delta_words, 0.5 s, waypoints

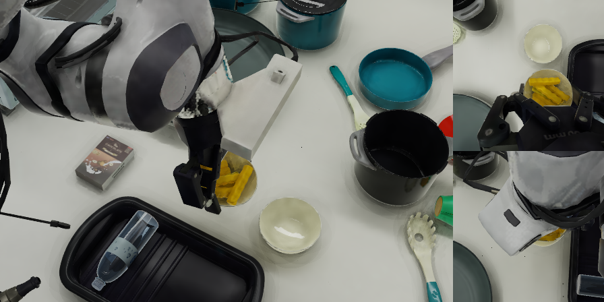R 4 765 497, 22 97 -12, -46 0 -89, 83. Camera 833, 0 81 59, 100 0 0

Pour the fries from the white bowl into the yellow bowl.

R right 1 down 1 away 1 tipaway 0 close 10
